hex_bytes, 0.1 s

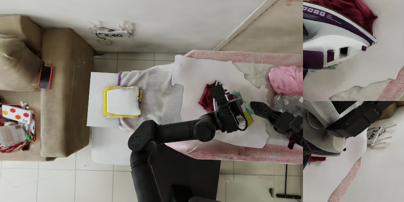R 477 899 17, -58 61 55, 69 0 72, 0. L 378 911 26, 39 90 18, 83 -43 36, 47. Camera 1089, 0 100 4, 100 0 0

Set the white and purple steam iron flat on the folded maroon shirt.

81280681E82B7E47FEFFF8237A38A380E7DE7C8F95
